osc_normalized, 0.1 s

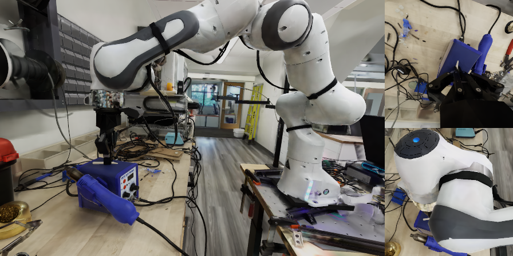R 692 110 153, 2 4 -100, -22 97 4, 6. Camera 417 566 361, 2 -98 -19, -100 -3 5

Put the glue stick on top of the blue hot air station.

[0.001, 0.003, -0.001, 0.000, -0.001, -0.004, 1.00]
